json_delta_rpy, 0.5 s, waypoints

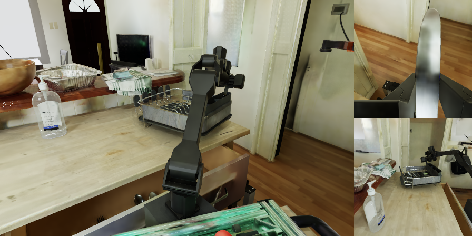R 383 -561 176, 32 -80 -50, -92 -40 5, 16. Camera -337 258 451, 75 -54 -39, -58 -81 0

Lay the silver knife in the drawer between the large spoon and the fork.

{"arm": {"position": {"x": -16.3, "y": 26.2, "z": 158.5}, "rotation": {"roll": -11.0, "pitch": -9.8, "yaw": 0.8}, "grip": 0.00}}
